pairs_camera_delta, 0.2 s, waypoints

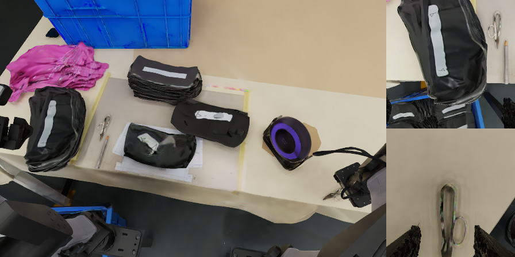R 454 175 701, 28 34 90, 36 83 -43, 47. L -432 -3 563, -3 -3 100, 98 20 3, 93. Camera 752, 0 -44 -90

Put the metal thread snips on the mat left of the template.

R: position x=+12 y=+7 z=+23 rotation rx=+1.3 ry=+0.9 rz=-0.9 grip=+1 | L: position x=+0 y=+0 z=+0 grip=+1
